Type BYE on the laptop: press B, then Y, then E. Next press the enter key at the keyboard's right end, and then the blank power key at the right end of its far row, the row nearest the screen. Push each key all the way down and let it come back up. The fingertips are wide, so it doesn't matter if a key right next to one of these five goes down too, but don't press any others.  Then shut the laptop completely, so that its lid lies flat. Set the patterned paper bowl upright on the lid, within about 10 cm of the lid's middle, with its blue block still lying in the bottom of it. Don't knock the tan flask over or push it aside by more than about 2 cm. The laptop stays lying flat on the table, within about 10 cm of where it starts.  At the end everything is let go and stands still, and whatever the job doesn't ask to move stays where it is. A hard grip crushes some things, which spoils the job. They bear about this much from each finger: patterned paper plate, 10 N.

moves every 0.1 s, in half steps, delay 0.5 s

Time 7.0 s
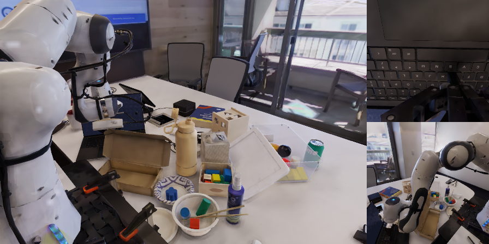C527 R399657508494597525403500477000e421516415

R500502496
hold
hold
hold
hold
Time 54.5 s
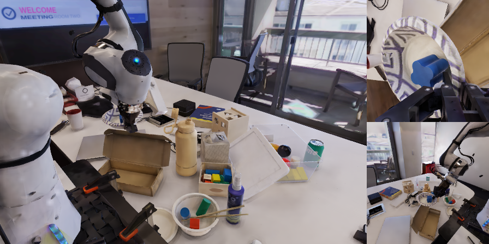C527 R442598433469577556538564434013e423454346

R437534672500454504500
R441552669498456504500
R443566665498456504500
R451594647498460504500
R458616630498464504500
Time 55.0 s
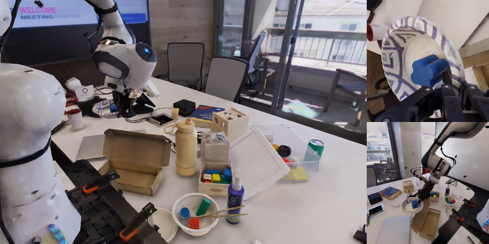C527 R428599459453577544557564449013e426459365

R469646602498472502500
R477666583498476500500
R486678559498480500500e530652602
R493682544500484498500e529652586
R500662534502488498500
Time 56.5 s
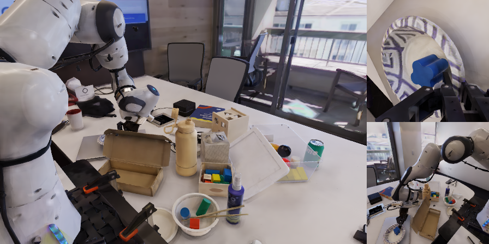C527 R416654493446583515578556473013e431510412

R495502514506498504500
R495502512506498504500
R499502508
R502500504
hold
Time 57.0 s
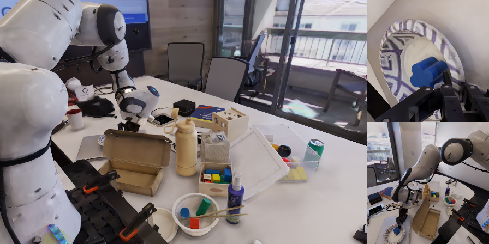C527 R416655494446583515579556474013e431511412

hold
hold
hold
hold
hold
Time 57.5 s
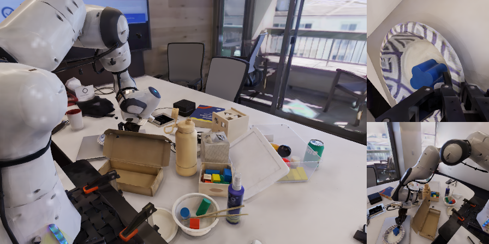C527 R416655496444581517578558476013e433513412

R500500498498500498505
R500500498498500498505
R502498498498500498505
R504494496
R510488497
R514480495
R527458490
R541438485
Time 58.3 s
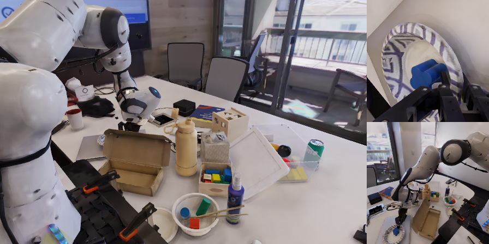C527 R416655496444581517578558477018e433513412

R547410479498502500510
R548390469496502504510
R542366463496502506528
R537350458494502506520
R527356458494500506540
R519368457494500504531
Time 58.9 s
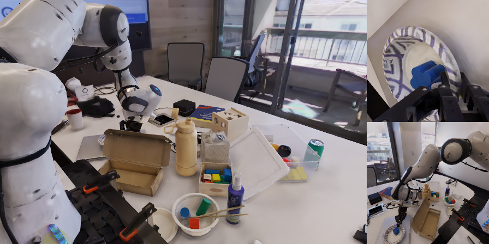C527 R419652497446582518579557477020e433510411

R509400458494500504539
R503428458492502503530
R498456462492502505521
R498474466492502505512
R498484470494500506500
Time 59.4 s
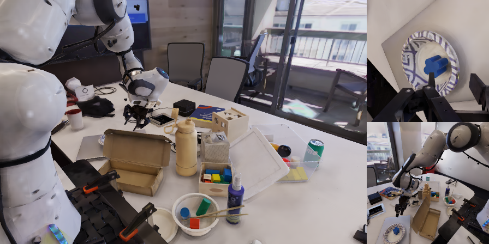C527 R428632497446582519579557478053e435497406

R498486474494500504500
R498484476494500504500
R497484478494500504500
R499484480496502504500
R499486486
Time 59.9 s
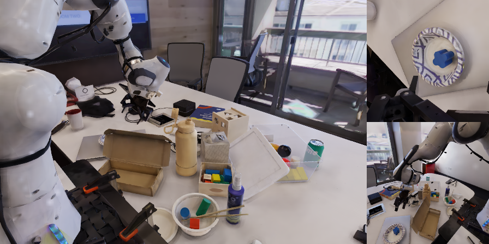C527 R429623495446582519579557478088e434489401

R499492492
R498496498
hold
R498502504
R500504504
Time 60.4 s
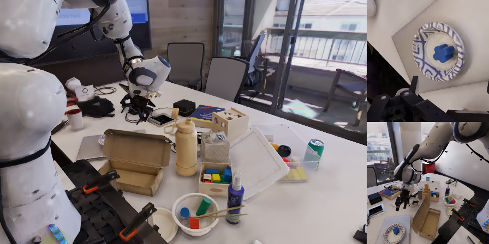C527 R429622493445582517578558476088e434488400

R500504504
R500504504
R500504504
R500504504
R500504504
R500504504
R500504504
R500502504
R500504504
R500504504
R500504504
R500502504
R500502504
R500500504
R502500504
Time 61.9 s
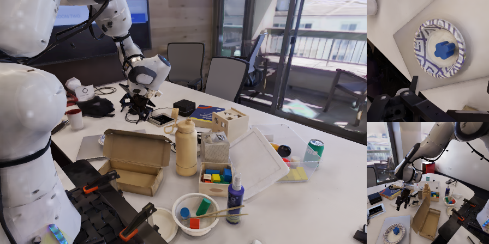C527 R429620491445581517578558476088e434487399

R502500504
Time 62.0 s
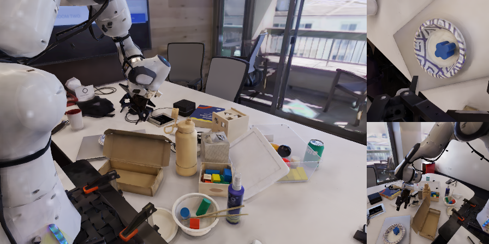C527 R428621491444581517578558475088e434487399

done
